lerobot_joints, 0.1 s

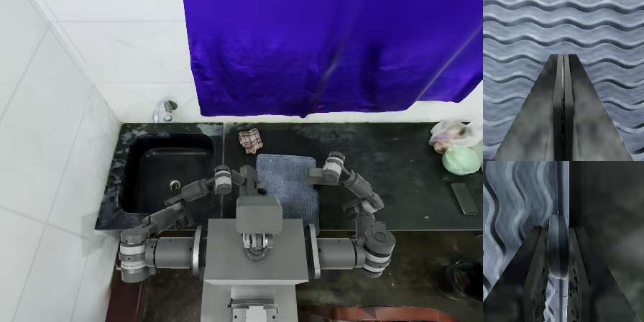R joints 150 -72 41 102 64 -123 -111, 350 -321 20, 1 0 -100, -7 -100 0, 9. L joints -121 -103 156 -99 -34 84 11, 319 -59 21, 0 -60 -80, -100 2 -1, 0. Camera -122 36 1208, 46 1 -89, 0 -100 -1
{"right_j1.pos": 149.7, "right_j2.pos": -71.5, "right_j3.pos": 41.1, "right_j4.pos": 102.4, "right_j5.pos": 63.5, "right_j6.pos": -122.6, "right_j7.pos": -110.8, "right_grip.pos": 10, "left_j1.pos": -120.7, "left_j2.pos": -102.7, "left_j3.pos": 156.2, "left_j4.pos": -99.5, "left_j5.pos": -33.6, "left_j6.pos": 84.4, "left_j7.pos": 10.6, "left_grip.pos": 0}

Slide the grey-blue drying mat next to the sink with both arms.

{"right_j1.pos": 150.5, "right_j2.pos": -73.3, "right_j3.pos": 40.0, "right_j4.pos": 101.1, "right_j5.pos": 63.4, "right_j6.pos": -122.1, "right_j7.pos": -111.7, "right_grip.pos": 0, "left_j1.pos": -120.7, "left_j2.pos": -102.8, "left_j3.pos": 156.0, "left_j4.pos": -100.8, "left_j5.pos": -33.8, "left_j6.pos": 87.7, "left_j7.pos": 11.1, "left_grip.pos": 0}
